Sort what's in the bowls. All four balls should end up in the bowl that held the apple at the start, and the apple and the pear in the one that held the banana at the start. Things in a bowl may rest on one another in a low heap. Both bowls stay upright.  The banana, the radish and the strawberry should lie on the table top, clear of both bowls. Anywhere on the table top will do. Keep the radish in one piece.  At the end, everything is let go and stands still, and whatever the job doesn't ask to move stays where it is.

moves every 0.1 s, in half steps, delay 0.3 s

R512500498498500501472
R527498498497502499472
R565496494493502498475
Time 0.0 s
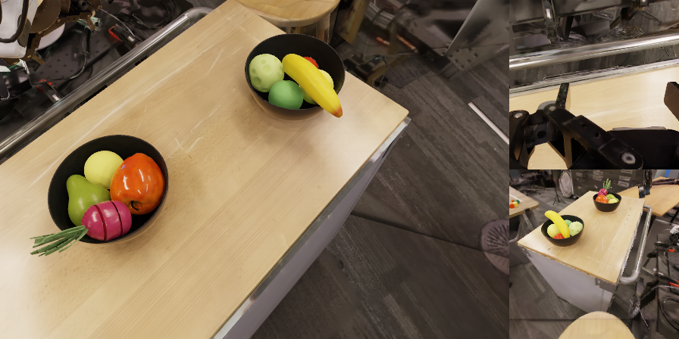C563 R427609361488591540578484560088e370500423

R602492490489506497485
R643490488486508496495
R669490483484510497500
R681490482482510497500
R686492478482510497500
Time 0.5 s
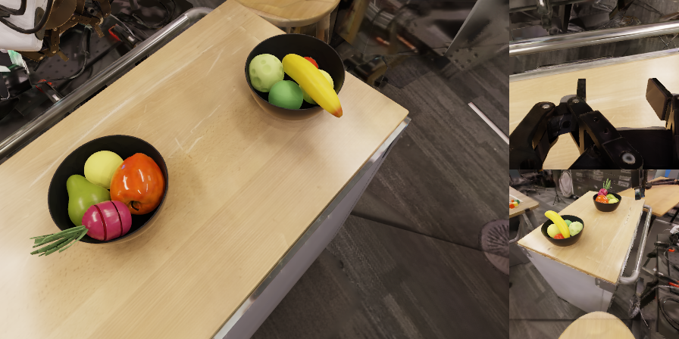C563 R438607360490593535578485560060e373501421

R687492475484510497500
R687492474484512497500
R686492472484512497500
R686494470482512497500
R687494467480510498500
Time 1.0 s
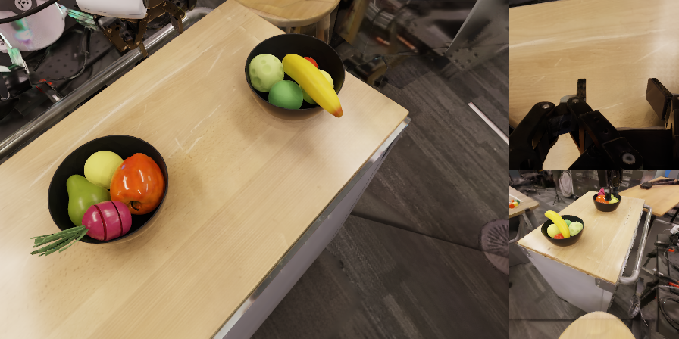C563 R468605358494597524580490559060e384504416

R686496465479510499500
R672496466481510500500
R658498468482508502500
R619500470486508502500
R584502475490506503500
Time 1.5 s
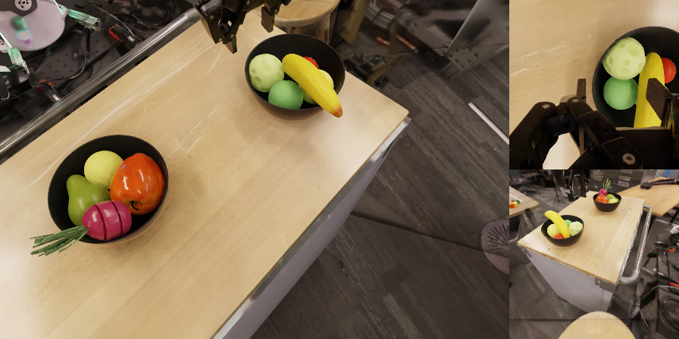C563 R505602355500599512583493555060e402512409

R546502481496504506500
R518500484498504507500
R503500489498504507500
R496500493498502507500
R492500494498502507500
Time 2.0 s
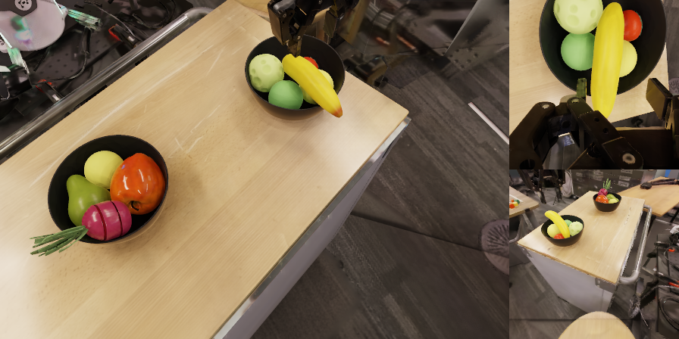C563 R522602352502600506584495554060e414521405

R492502496498502507500
R495502497
R497502499
hold
hold
